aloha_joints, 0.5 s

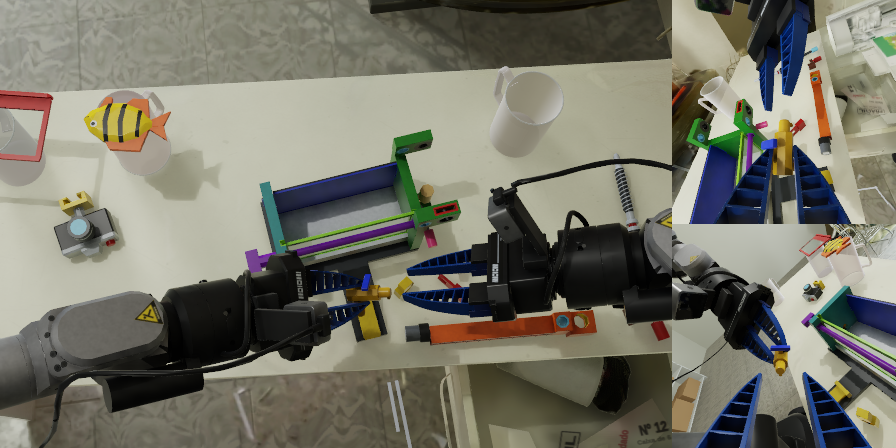R joints -38 -60 50 -85 34 -59 24, 334 -60 201, -4 95 -30, 79 -15 -60, 41. L joints -46 70 -75 -118 -29 -4 30, 326 11 182, 27 -86 -42, -94 -13 -33, 19. Camera 138 31 1125, 28 1 -96, 2 -100 0
[-0.803, 1.226, -1.317, -2.062, -0.501, -0.062, 0.522, 0.18, -0.671, -1.046, 0.880, -1.482, 0.595, -1.022, 0.422, 0.40]

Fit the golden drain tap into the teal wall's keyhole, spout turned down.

[-0.944, 1.400, -1.381, -1.871, -0.409, -0.354, 0.347, 0.05, -0.671, -1.046, 0.879, -1.482, 0.595, -1.023, 0.421, 0.41]
